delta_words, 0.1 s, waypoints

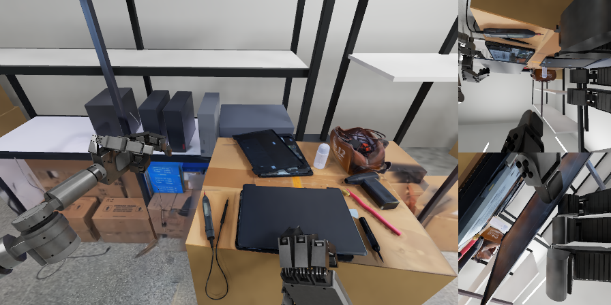R 160 446 294, 11 1 99, 4 100 -1, 0, tips -61 -83 121, -59 -91 115, -31 -90 88, -6 -90 64. L -200 347 498, 97 -15 -18, 23 51 83, 53, tips -57 80 130, -65 137 125, -45 167 130, -11 105 33. Base. Camera 534, 0 58 81, 100 0 0

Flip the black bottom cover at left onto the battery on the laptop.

R left 3 down 15 near 1 tipaway 0t500500500i500500500m500500500r500500500 L right 0 tipaway 1 open 3t500500500i500500500m500500500r500500499 B500500500
